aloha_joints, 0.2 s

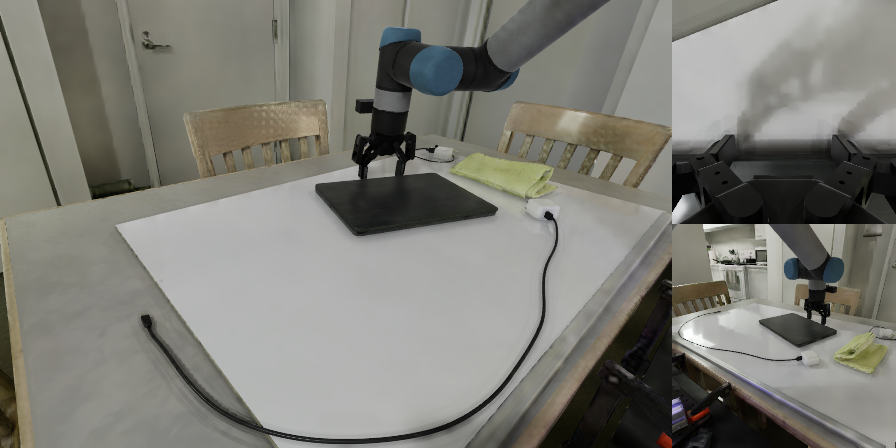R joints -198 -45 83 -131 -90 0, 732 -99 19, 6 -3 -100, -32 -95 1, 85. Camera 193 511 307, 66 -59 -46, -64 -76 5
[-3.457, -0.778, 1.440, -2.295, -1.578, 0.007, 1.00]

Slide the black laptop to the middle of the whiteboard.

[-3.447, -0.810, 1.497, -2.314, -1.577, 0.013, 1.00]
